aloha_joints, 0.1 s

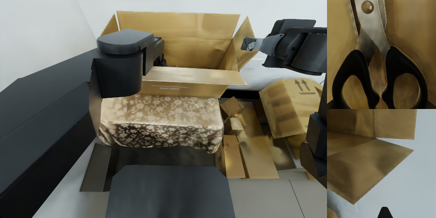R joints -28 30 3 -121 -2 69 71, 575 -263 341, 89 -5 -46, 46 -4 89, 0. L joints 67 11 -97 1 5 -56 -2, 717 61 39, 19 -5 -98, -96 20 -20, 66. Torso joints 197. Base. Camera 214 26 579, 49 1 -87, 1 -100 -1
[1.172, 0.195, -1.699, 0.021, 0.081, -0.977, -0.032, 0.66, -0.496, 0.532, 0.048, -2.110, -0.043, 1.206, 1.236, 0.00, 0.197, 0.000, 0.000, 0.000]

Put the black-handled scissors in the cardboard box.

[1.172, 0.197, -1.699, 0.019, 0.081, -0.975, -0.030, 0.32, -0.501, 0.532, 0.048, -2.110, -0.049, 1.208, 1.245, 0.00, 0.199, 0.000, 0.000, 0.000]
